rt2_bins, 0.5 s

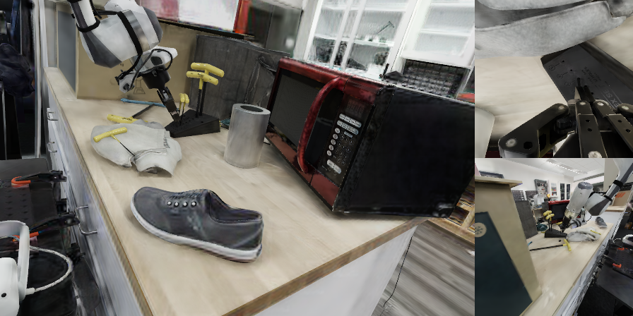R 543 135 55, 49 -13 -86, 26 97 0, 3. Camera 144 -657 307, 61 70 -38, 79 -59 18

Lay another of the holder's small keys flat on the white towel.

0 107 134 164 122 140 142 254
